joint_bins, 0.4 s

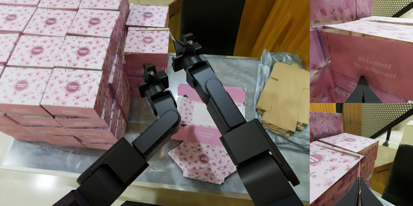R joints -43 3 39 -56 -25 4 4, 664 35 269, 84 54 -6, 55 -84 3, 2. L joints 30 3 -41 66 16 67 -6, 581 132 221, 87 49 -8, 50 -87 2, 0. Camera 132 -3 834, 46 12 -88, 14 -99 -6

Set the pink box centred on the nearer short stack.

128 128 128 128 128 128 128 0 125 128 126 131 126 131 127 0
